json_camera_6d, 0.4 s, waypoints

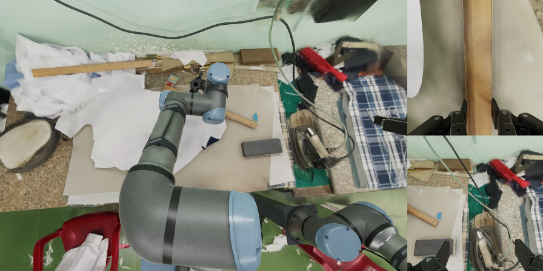R 499 -47 468, -8 -30 95, 100 -8 6, 88. L 27 -147 878, -7 18 98, 39 -90 20, 35. Camera 849, 4 -20 -98
{"right": {"position": [0.499, -0.047, 0.468], "rotation": [-0.058, -0.952, -0.301, 0.995, -0.078, 0.055], "gripper": 0.088}, "left": {"position": [0.027, -0.147, 0.878], "rotation": [-0.918, -0.397, 0.006, 0.390, -0.899, 0.198], "gripper": 0.035}}

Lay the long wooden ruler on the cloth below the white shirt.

{"right": {"position": [0.499, -0.047, 0.468], "rotation": [-0.058, -0.952, -0.301, 0.995, -0.078, 0.055], "gripper": 0.088}, "left": {"position": [0.020, -0.157, 0.737], "rotation": [-0.924, -0.382, 0.004, 0.374, -0.905, 0.201], "gripper": 0.000}}
